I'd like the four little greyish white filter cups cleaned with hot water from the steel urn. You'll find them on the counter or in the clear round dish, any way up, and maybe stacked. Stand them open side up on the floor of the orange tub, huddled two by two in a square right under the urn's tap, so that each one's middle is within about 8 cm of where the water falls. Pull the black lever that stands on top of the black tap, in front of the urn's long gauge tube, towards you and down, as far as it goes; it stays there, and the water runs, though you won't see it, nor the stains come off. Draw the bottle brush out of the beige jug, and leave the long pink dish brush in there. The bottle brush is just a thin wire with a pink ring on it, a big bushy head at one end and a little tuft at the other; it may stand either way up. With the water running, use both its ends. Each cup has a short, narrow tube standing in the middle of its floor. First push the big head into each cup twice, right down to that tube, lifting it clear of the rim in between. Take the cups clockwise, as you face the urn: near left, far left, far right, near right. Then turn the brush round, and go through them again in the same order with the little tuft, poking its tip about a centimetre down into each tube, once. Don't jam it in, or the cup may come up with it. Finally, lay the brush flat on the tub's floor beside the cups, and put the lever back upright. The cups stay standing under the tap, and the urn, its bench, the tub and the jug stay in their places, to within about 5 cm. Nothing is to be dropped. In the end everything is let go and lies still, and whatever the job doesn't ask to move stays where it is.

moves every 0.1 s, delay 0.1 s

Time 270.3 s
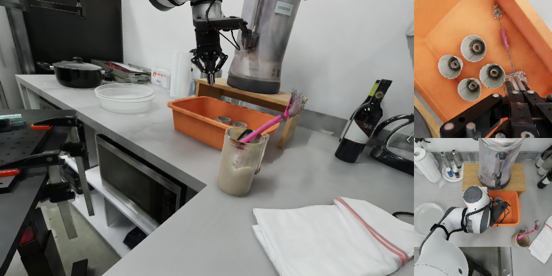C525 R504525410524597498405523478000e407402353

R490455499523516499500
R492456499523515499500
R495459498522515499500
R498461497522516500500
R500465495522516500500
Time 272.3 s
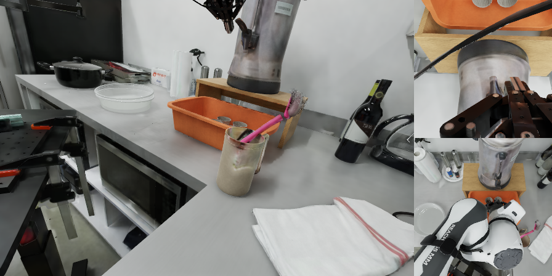C525 R512485409543572554420503559000e387392341

R519498518504502501500
R518497518504502501500
R516498515503502501500
R515498513503502501500
R513499511
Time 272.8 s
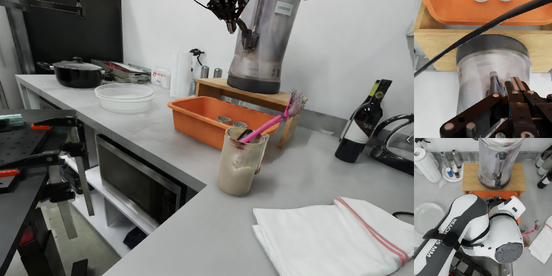C525 R514485412543571555420502560000e389393342

R512499510
R512500509
R511500509
R510500509
R508501507
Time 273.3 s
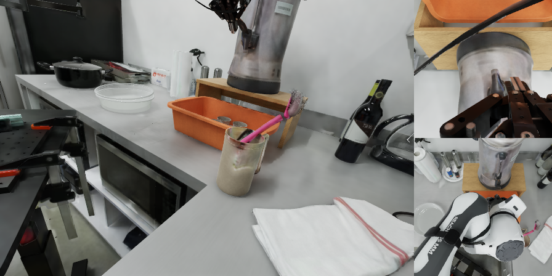C525 R516484413543571556420501561000e391394342

R504501505
R501500502
hold
R498497498
R498497498
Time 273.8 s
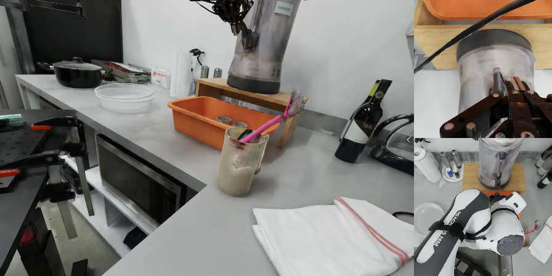C525 R518485415543571556421500561000e393394343

R498497498
R498498498
R497498498
R497498499
R497498499
R497498499
R497499499
R497500499
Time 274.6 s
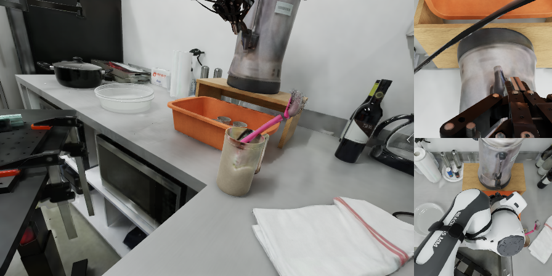C525 R519484414543570556421500561000e393394343

R497501499
R496502499
R497502499
R497502499
R498501500
hold
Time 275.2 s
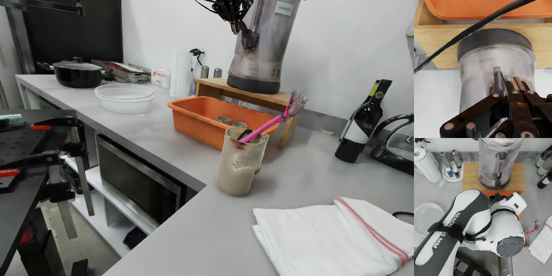C525 R518485414543571556421500561000e392394343

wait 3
R501492502
R502485503
R504479505
R506475507
R510475510
